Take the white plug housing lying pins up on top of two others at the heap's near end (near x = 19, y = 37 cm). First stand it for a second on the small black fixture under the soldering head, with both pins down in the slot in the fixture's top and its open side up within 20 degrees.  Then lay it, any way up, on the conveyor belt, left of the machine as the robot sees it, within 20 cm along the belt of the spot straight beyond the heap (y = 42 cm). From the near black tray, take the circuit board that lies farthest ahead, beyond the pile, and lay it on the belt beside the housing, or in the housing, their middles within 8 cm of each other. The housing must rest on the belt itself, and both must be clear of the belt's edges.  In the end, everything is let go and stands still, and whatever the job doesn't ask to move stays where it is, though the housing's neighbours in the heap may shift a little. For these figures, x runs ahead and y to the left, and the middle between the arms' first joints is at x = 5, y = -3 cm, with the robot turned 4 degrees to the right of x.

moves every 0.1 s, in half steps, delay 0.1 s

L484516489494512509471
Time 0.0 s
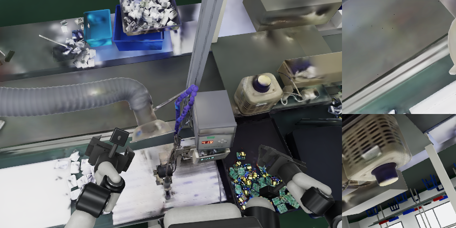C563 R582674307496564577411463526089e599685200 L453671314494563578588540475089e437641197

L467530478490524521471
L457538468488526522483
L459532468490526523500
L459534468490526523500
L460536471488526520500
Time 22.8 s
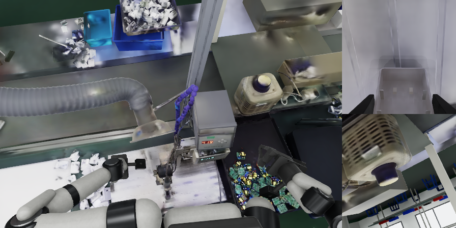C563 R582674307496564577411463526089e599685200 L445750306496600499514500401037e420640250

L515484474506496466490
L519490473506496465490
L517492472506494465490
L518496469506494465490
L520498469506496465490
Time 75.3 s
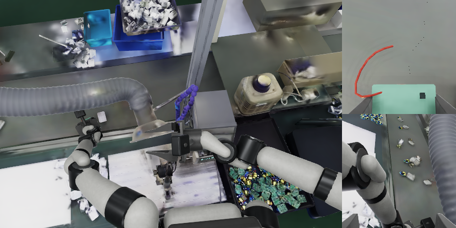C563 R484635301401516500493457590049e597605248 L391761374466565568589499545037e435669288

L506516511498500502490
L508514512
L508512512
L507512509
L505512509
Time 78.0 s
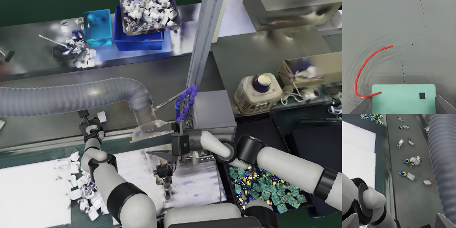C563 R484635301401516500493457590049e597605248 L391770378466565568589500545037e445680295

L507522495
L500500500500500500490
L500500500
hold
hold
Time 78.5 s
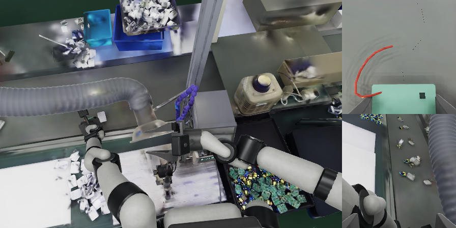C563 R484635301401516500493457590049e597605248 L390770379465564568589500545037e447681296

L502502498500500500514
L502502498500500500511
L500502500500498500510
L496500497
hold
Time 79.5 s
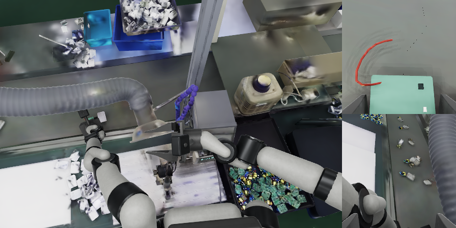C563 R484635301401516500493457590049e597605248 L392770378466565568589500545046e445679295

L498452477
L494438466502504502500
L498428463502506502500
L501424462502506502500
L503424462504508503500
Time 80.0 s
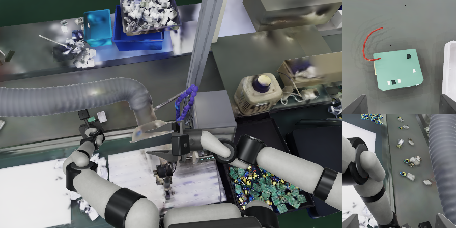C563 R484635301401516500493457590049e597605248 L396760371471566569592500539047e433665285

L498450479
L489478492
L492494501
hold
hold
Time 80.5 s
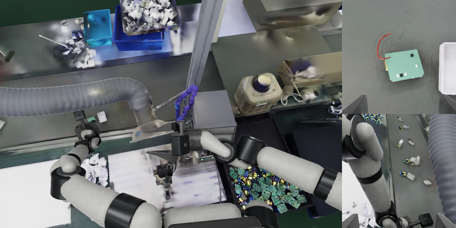C563 R484635301401516500493457590049e597605248 L396751367472564571593499537047e429656280

hold
hold
hold
hold
hold
hold
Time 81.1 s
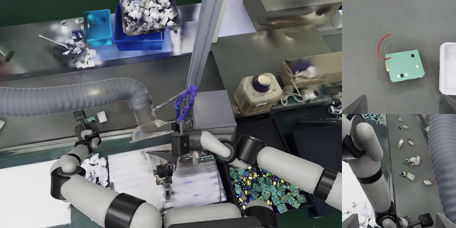C563 R484635301401516500493457590049e597605248 L396751367472564571593500537047e429656280

hold
hold
hold
hold
hold
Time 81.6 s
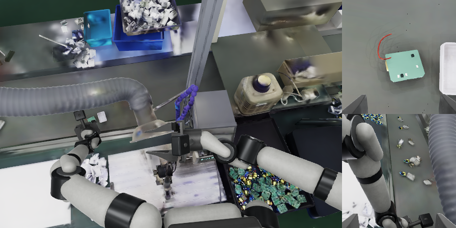C563 R484635301401516500493457590049e597605248 L396751367472564571593500537047e429656280

done
